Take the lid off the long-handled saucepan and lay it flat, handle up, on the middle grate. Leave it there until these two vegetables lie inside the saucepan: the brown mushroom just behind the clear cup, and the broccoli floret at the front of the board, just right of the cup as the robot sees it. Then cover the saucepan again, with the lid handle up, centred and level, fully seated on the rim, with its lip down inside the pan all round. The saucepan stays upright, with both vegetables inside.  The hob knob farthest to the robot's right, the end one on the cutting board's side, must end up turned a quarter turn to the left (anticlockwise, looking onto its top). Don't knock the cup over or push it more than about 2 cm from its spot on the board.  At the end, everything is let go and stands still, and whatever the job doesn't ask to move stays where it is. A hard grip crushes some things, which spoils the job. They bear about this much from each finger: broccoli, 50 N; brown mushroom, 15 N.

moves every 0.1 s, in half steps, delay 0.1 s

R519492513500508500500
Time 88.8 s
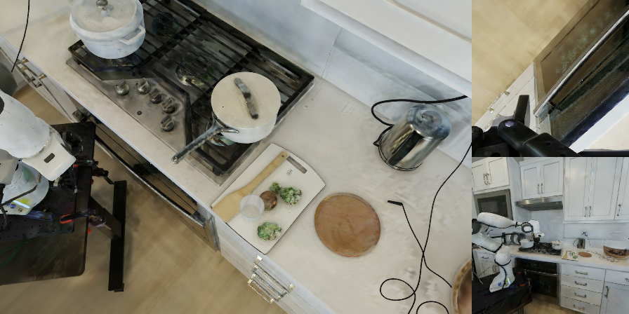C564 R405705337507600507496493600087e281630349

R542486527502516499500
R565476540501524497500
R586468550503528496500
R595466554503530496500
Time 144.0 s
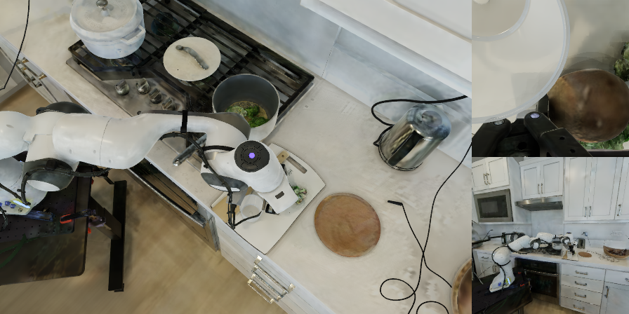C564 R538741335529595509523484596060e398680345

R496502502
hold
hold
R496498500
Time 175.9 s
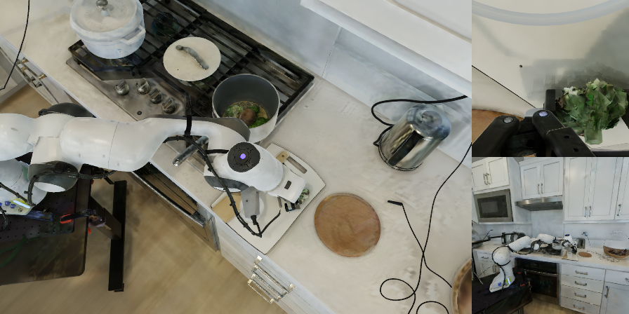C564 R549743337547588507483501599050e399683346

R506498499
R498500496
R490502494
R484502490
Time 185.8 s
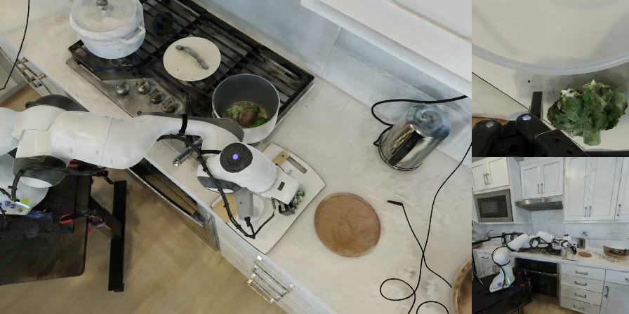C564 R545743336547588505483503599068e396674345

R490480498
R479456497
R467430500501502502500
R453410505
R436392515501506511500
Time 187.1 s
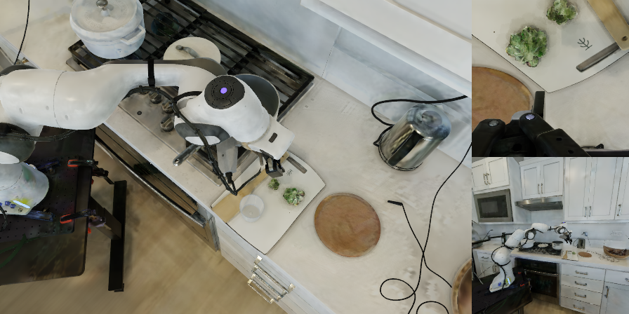C564 R531703349537593506491497600061e386654351

R436462553497518517495
R438472556498518514500
R436478557498520514500
R434486561498520514500
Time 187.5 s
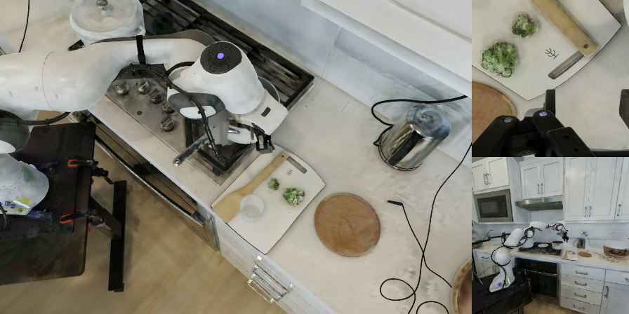C564 R526697361532594506497494600050e384650355

R429492560498520514500
R427494561496520515500
R426496560496520515500
R426494560496520515500
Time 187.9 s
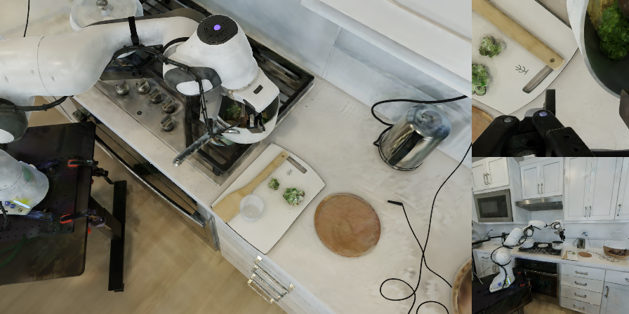C564 R520695374528596506505492600050e382648360

R426494558498520514500
R427496557498520514500
R427496555495520513500
R427498557495520513500
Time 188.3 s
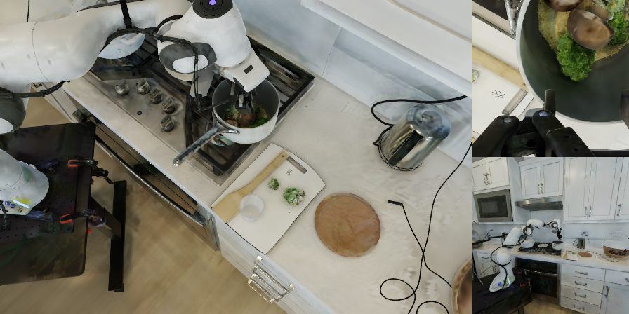C564 R513694387523597507513490599050e379645364

R427498557495520513500
R427500557494520512500
R427500557494520512500
R427502555494520512500
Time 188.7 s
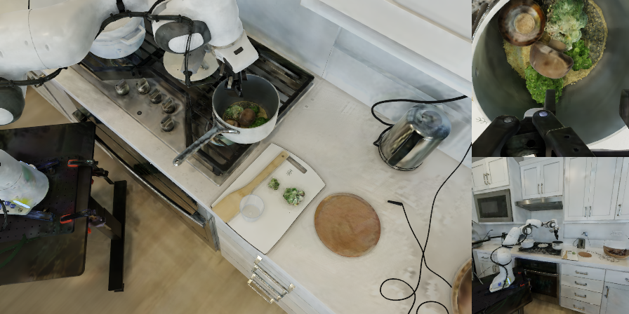C564 R507693400519598507521489597050e377644368

R427504555494520512500
R426506553494522510500
R428508552494522510500
R426510553491520509500
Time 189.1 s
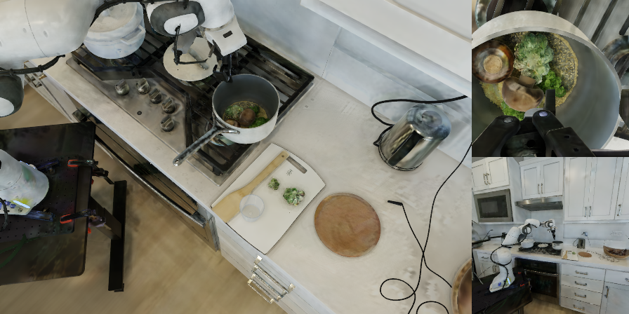C564 R500694412515599506529489595050e375643372

R426510553491520509500
R426510553491520509500
R426512553492520506500
R427514551492520506500
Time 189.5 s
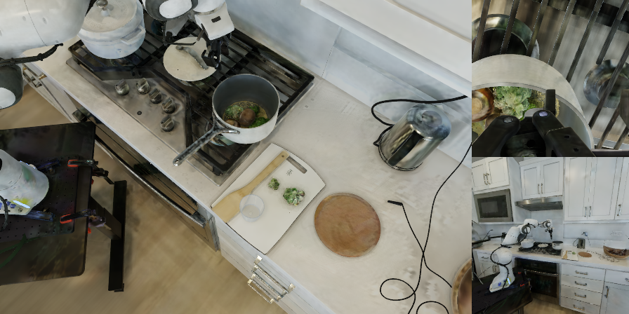C564 R492695425512599505537491592050e373642376

R427516551492520506500
R426516549491522504500
R426518549491522504500
R426518549491520504500
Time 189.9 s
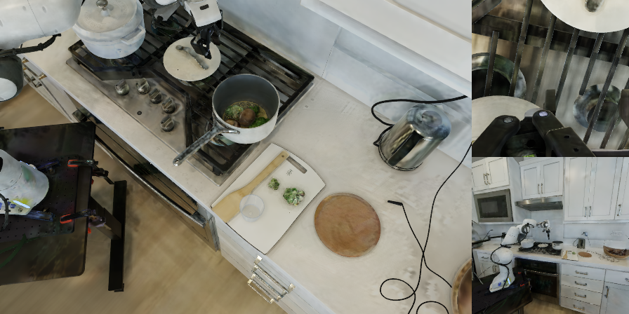C564 R485698437510599503545492589050e370642380

R425520547490520503500
R426522544488520503500
R428522543488520503500
R429522545489520501500
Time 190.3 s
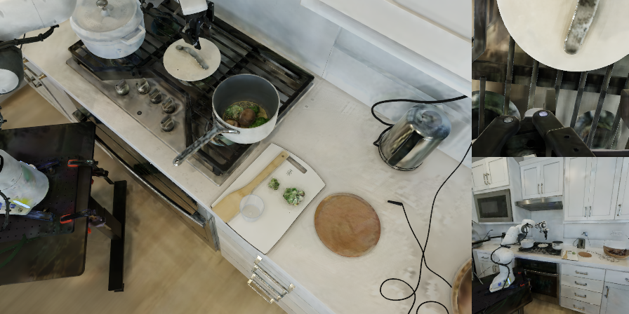C564 R477701449509600501553494585050e368642384

R436522542489520501500
R449518524489516501500
R457518516491514500500
R465518510491512500500
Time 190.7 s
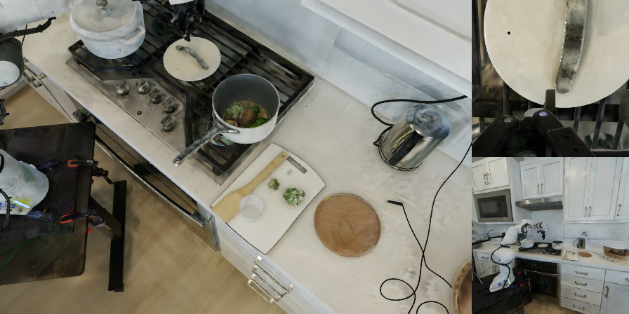C564 R469703458508600498559496581050e366642388

R469518508492512502500
R470516508491510500500
R474514501491510500500
R478512500491508500500
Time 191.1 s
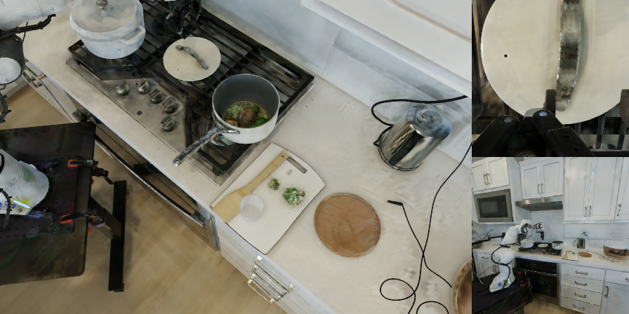C564 R465705463508600497562497578050e365642389

R480510496493508499500
R480508496494508501500
R482508495493506499500
R481508498493506499500
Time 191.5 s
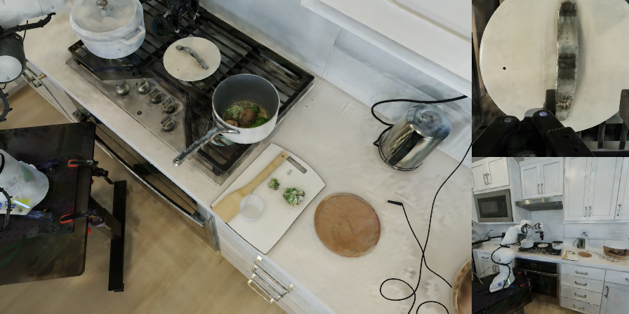C564 R463706465508600497564497577050e365642390

R482508495491506500500
R487508491493506499500
R489506487494504501500
R494504483494504501500
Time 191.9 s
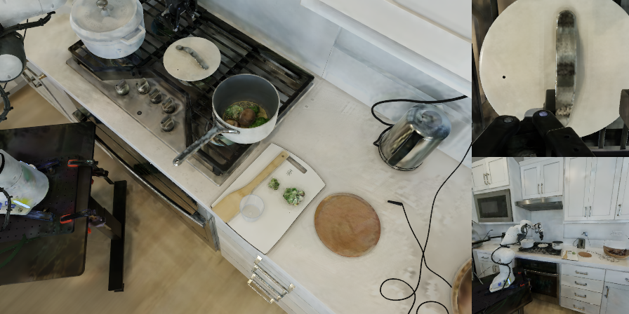C564 R462706467508600496565498576050e364642391

R494502483494504501500
R494502483494504501500
R496502487
R496500491
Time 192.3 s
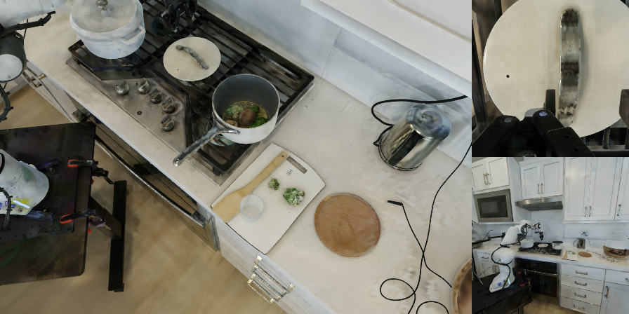C564 R461707466508600494566499575050e364642391

R497500495
R498500496
hold
hold
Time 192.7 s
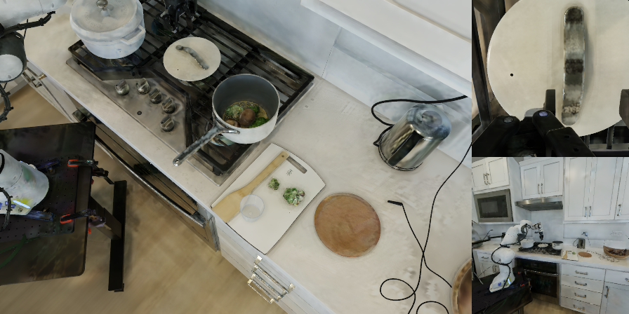C564 R461707465507599493566500575050e364642391

hold
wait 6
R502518495499500498500
R507538488
R515558484498498496500
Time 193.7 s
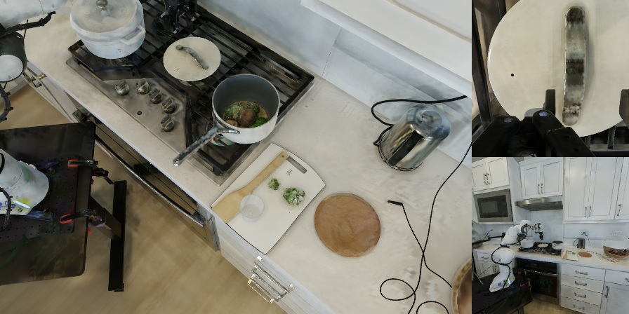C564 R461708464507599493566501575050e365642391

R521570483499498494500
R524574486498498492500
R523572489501498493500
R521564492501500493500
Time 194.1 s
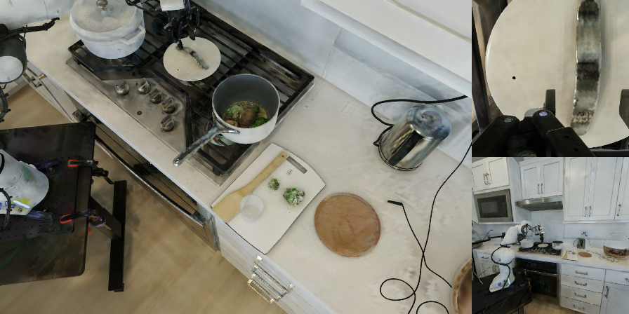C564 R462718461507599490566503575050e365643390

R520558495501500493500
R520550499502500495500
R521544501504500494500
R521532503504500494460
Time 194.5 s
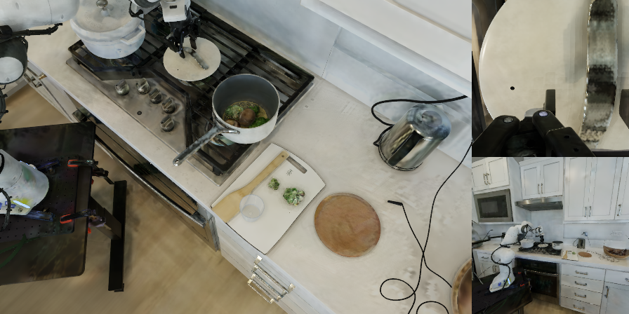C564 R463726460508599489566503575050e365643390

R521520503504500494460
R520510506504500494460
R519506507502500495463
R518508505502500495472
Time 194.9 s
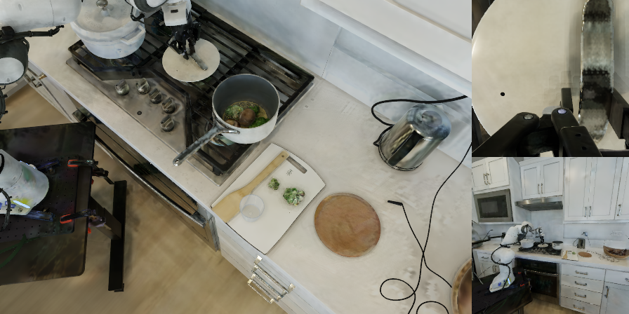C564 R463728460508599490566502575025e366643390

R515508504502500495478
R515508504502500495478
R513508505502500495478
R511482504
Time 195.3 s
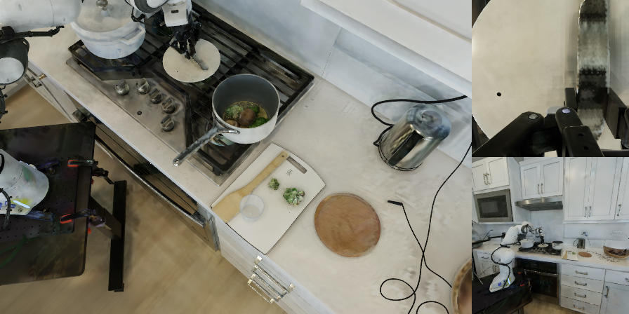C564 R464728460509599491566501575023e366643390

R508458503
R510418497
R514380493501496497490
R519348480500494500490
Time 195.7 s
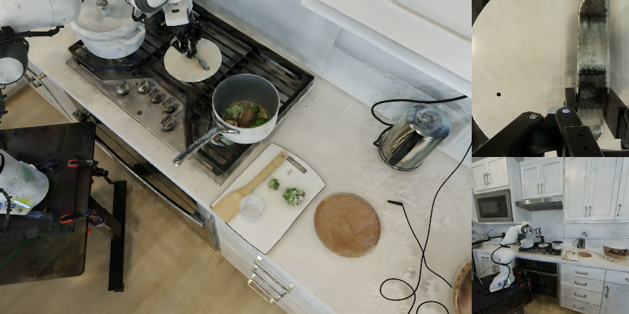C564 R466726460511599491566500575023e366643390

R521334465499490503490
R525338459499486503490
R526348457500484504490
R516392473500486504490
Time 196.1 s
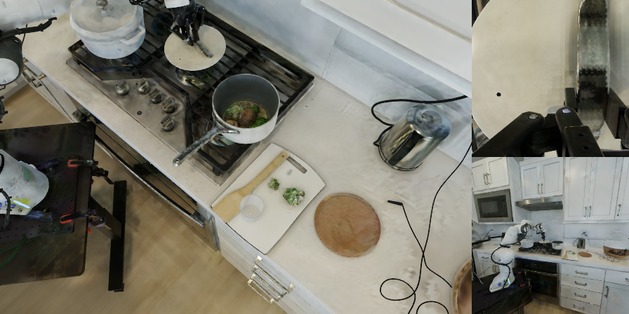C564 R470706455512599491564499577023e365641388

R506432488500490504490
R498464501503492505490
R495480507501494506490
R495482507501494506490
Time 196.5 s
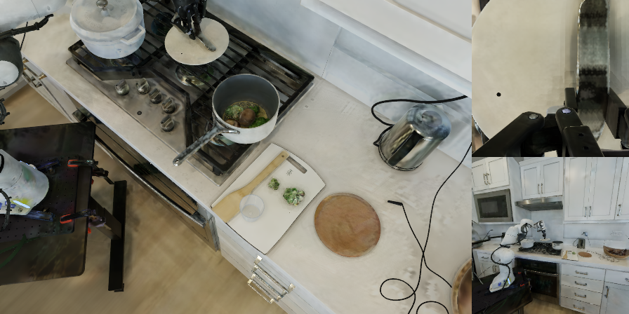C564 R472697451513599491563499578023e366641387

R495480507503494505490
R495476509504494503490
R498478510
R499482507
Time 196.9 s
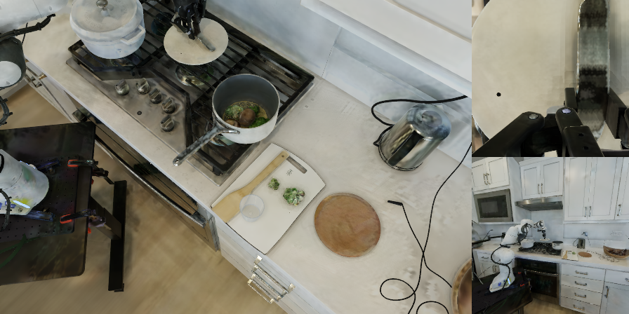C564 R471697452511599491561501579023e367642388

R500490504
hold
hold
R500504500
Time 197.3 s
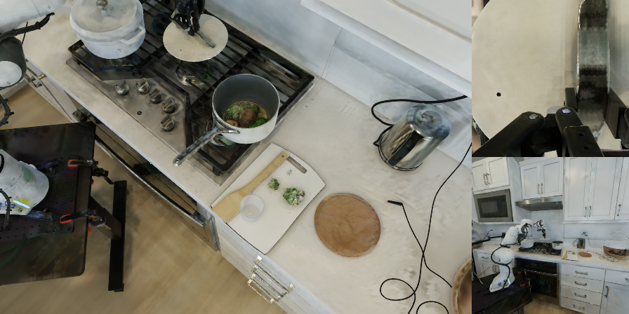C564 R471694452511599492560500580023e367642388

hold
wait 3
R513498481499496498490
R528496460501490497490
R544494439500484496490
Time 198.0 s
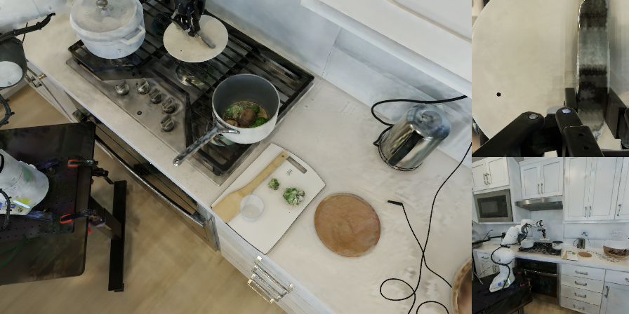C564 R472695452511599492559500581023e367643388

R556492422502480495490
R560492416503478492490
R556492418503476492490
R550494419503476492490
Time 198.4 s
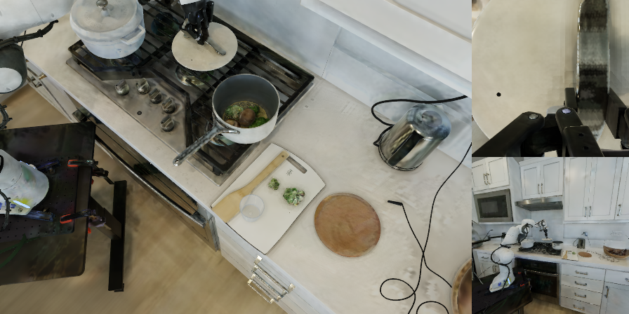C564 R480694442513599493552500586023e369643384

R544496421503474492490
R543496422503474492490
R542496420503474492490
R542496420503476492490
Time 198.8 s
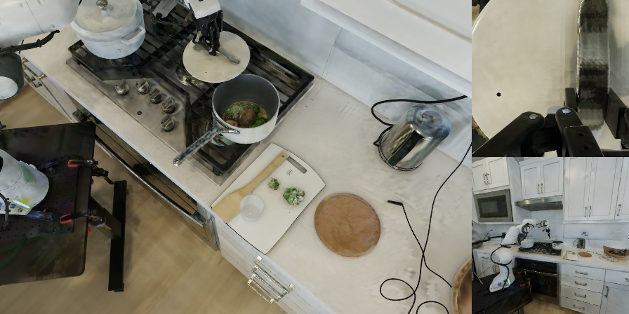C564 R489693431516599495541498591023e371642380

R542496420501476493490
R543496422500476491490
R545496423500476491490
R546496425502476490490
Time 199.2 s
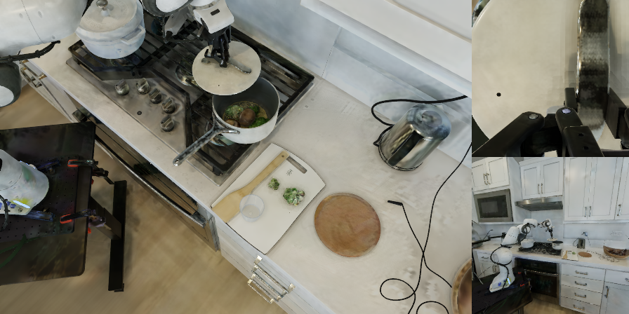C564 R497692419519598497530497595023e372641375

R548498424502476490490
R550498423502476490490
R552500424500474491490
R551504431500476491490
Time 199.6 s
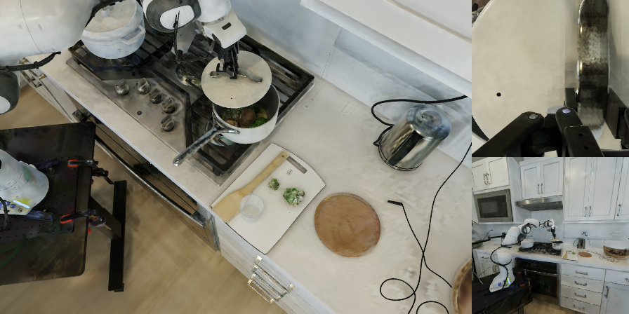C564 R503691407522597499518496598023e374642371

R553506439499478489490
R545516461500484491490
R536524478501490493490
R526532494504494494490
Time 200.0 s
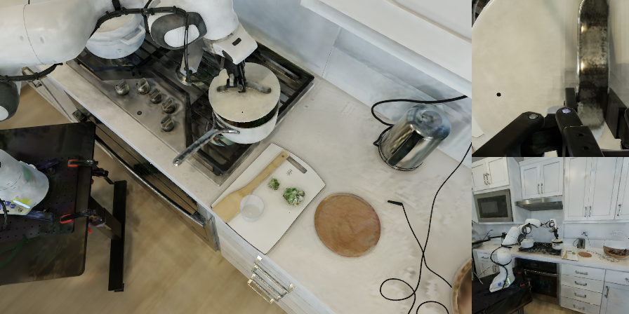C564 R508692397524597500509497600023e375642368

R520536504504496494490
R511532504502496495490
R502526499
R494518496502498499490
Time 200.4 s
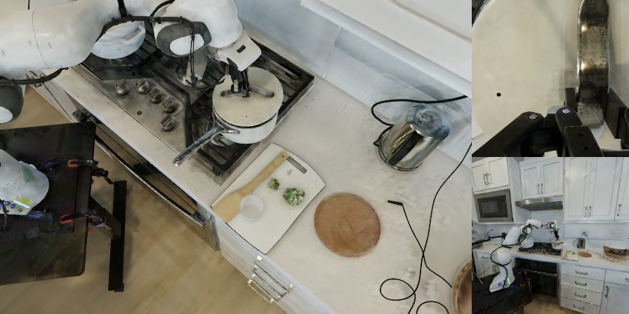C564 R511697397525597501507497600023e377644368

R489510496
R489510496500498504490
R489512496499498507490
R492516497497498512490
